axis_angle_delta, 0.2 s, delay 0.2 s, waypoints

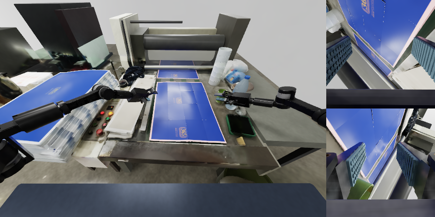R 774 -409 116, 68 63 -37, 1 50 87, 41. L 756 79 138, 64 -54 -55, -2 70 -72, 76. Base. Camera 110 1 647, 71 0 -70, 0 -100 -1

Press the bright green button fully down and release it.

right position: 0.0 0.0 0.0; rotation: 0.57 0.78 -0.27 0.1; gripper: 4.3
left position: -2.6 8.6 -2.6; rotation: 0.19 0.78 0.60 17.0; gripper: 7.8
base: 0.0 0.0 0.0
